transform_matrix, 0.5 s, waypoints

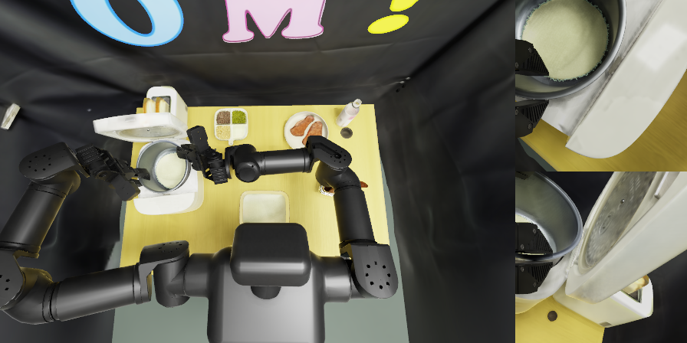R 396 316 209, 39 71 -59, 58 -69 -44, 10. L 280 467 190, 2 -2 -100, -63 77 -3, 30. Camera 152 7 1029, 19 2 -98, 0 -100 -2
right matrix: 0.717 0.577 0.391 0.396 0.165 -0.686 0.709 0.316 0.677 -0.444 -0.587 0.209; gripper: 0.010
left matrix: -0.774 -0.632 0.021 0.280 -0.633 0.774 -0.025 0.467 -0.001 -0.033 -0.999 0.190; gripper: 0.030

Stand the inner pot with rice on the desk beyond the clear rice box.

right matrix: 0.714 0.565 0.413 0.406 0.142 -0.695 0.705 0.314 0.685 -0.445 -0.577 0.217; gripper: 0.000
left matrix: -0.775 -0.632 0.023 0.278 -0.632 0.774 -0.030 0.467 0.001 -0.038 -0.999 0.171
